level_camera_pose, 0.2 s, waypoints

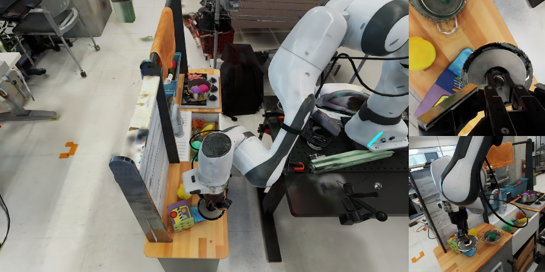R 35 779 345, 0 100 2, 83 0 -55, 18. Camera 895, 1 77 64, 100 -1 0
R509695336500600502583500445018

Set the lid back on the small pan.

R509693344500600500584500446000
